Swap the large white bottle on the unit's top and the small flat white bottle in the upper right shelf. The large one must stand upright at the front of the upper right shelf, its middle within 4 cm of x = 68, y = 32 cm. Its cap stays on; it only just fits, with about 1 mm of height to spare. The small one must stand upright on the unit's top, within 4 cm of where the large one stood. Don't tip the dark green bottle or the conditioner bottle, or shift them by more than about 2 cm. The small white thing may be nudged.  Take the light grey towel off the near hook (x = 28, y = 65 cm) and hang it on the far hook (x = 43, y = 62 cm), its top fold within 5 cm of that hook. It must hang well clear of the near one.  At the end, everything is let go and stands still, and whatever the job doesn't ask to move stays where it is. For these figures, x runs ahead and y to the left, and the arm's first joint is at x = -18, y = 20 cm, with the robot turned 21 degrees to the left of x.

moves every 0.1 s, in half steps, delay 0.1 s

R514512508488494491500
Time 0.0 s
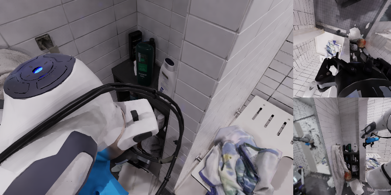C549 R497615296524597510415516551088e411541192

R526524518476486481500
R538534527465480474500
R544538538459478470500
R549538544458476469494
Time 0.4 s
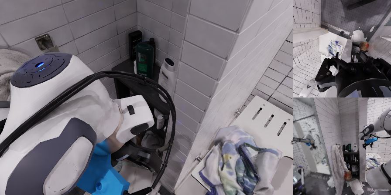C549 R500619297533595500414530540088e413540198

R553538546459476468494
R552538544459476468492
R549538544462476468500
R546538546462476468500
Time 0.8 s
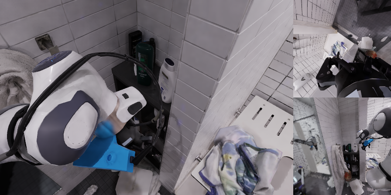C549 R505627303548587486415550519080e417539210

R543538545462474468500
R539540547463474470495
R537542546463474470495
R535544547463472470494
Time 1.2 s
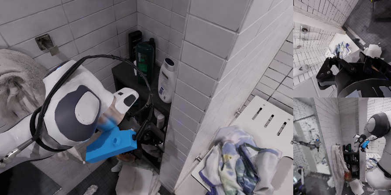C549 R510634309562576479422562495075e422540222

R532546551463470470500
R527548554465470469500
R524548555466470471500
R521550559466468471495
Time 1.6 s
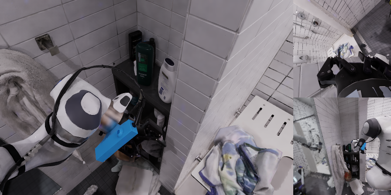C549 R513643316575562478434569470074e426543233

R519550560466466471495
R516552562467466473494
R514556563468464472500
R512558567469464473500
